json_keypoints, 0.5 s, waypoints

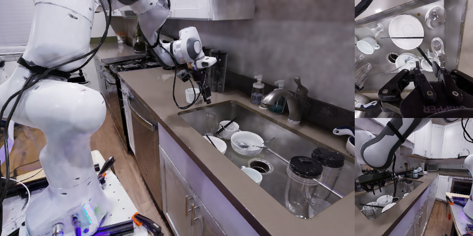R 653 179 82, 20 -22 -96, 42 90 -11, 36. Camera -16 -494 471, 52 72 -46, 81 -59 -2
{"arm": {"points": [629.1, 204.7, 196.9, 641.8, 153.6, 85.5, 665.2, 204.1, 79.1]}}

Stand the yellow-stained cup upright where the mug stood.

{"arm": {"points": [613.2, 32.4, 165.1, 600.7, -22.0, 55.3, 645.0, 10.8, 48.1]}}
